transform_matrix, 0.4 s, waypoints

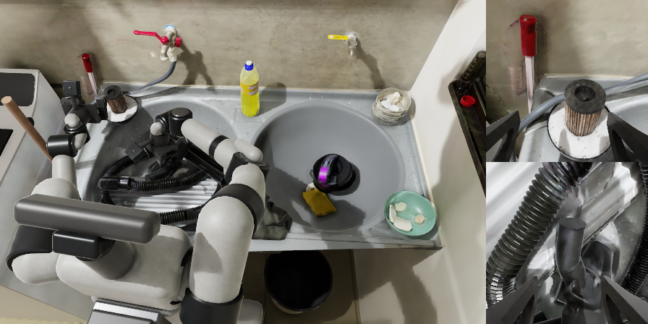R 464 167 32, -21 23 -95, 55 83 8, 54. L 585 392 154, 95 11 -28, 12 -99 -1, 80. Base. Camera -97 -229 963, 54 11 -84, 17 -99 -2
right matrix: -0.807 0.554 -0.206 0.464 0.511 0.828 0.229 0.167 0.298 0.080 -0.951 0.032; gripper: 0.054
left matrix: 0.277 0.116 0.954 0.585 0.022 -0.993 0.114 0.392 0.961 -0.010 -0.277 0.154; gripper: 0.080
base: 0.000 0.000 0.000

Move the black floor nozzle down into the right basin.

right matrix: -0.806 0.559 -0.193 0.455 0.523 0.826 0.210 0.182 0.277 0.068 -0.958 -0.045; gripper: 0.055
left matrix: 0.277 0.117 0.954 0.585 0.022 -0.993 0.115 0.392 0.961 -0.011 -0.278 0.154
